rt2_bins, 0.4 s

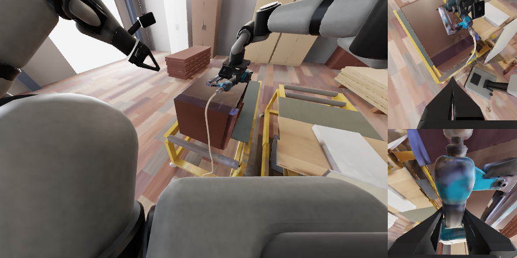R 613 -134 435, 15 -15 -98, 67 74 -1, 38. L 500 201 537, 32 -59 -74, -88 -47 -1, 0. Base. Camera 60 60 667, 69 2 -72, 0 -100 -2

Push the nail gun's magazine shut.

0 142 152 108 128 128 147 255 128 128 128 128 128 128 255 128 128 128
